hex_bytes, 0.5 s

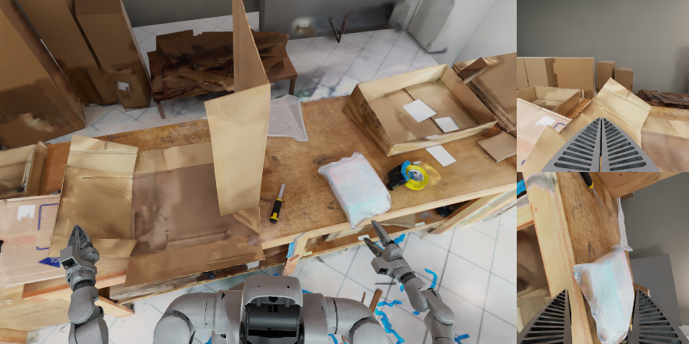R 511 1206 483, -25 37 90, 10 -91 40, 95. L -640 1018 411, -46 21 86, 88 0 47, 0. Camera 1309, 1 84 55, 100 -2 0

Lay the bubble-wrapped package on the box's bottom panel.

68481281B80E7EE70033F8CE88477F7CE7EB80BFFF
